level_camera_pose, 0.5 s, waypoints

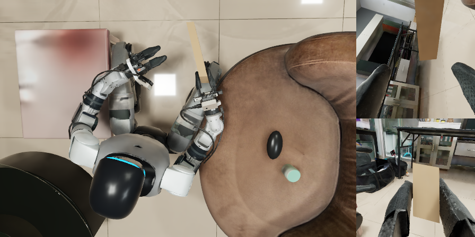R 39 971 12, -27 -9 96, 96 -7 26, 22. L -101 990 80, 89 2 46, 12 95 -28, 74. Camera 1546, -4 99 -13, 100 4 0
R510743253473491596596493526022 L475747270589502546512595472074

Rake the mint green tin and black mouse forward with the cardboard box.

R498741259465487593594497535000 L475748270588502547512596473074
